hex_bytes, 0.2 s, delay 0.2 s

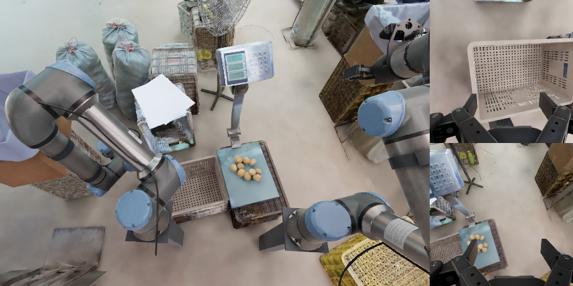R 444 511 491, 4 86 51, 100 0 -7, 87. L -388 1159 468, 24 97 6, 94 -25 21, 87. Camera 1708, 1 88 47, 100 -1 0

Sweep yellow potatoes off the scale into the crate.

8008008008008008000087EC82D7DF7DD7FE801008
